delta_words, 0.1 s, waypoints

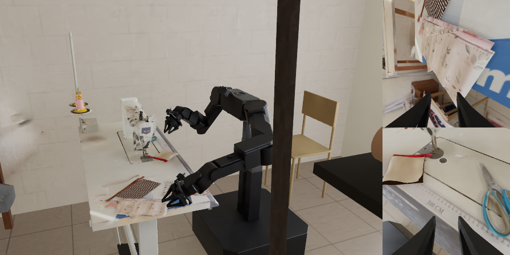R -148 734 1936, -47 58 -67, -82 0 58, 30. L -101 763 1193, -83 55 -7, 52 81 25, 34. Base. Camera 805, 0 34 94, 100 0 0

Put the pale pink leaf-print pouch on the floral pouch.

R tipaway 0 L down 6 away 4 tipnear 4 cw 7 tipleft 2 open 1
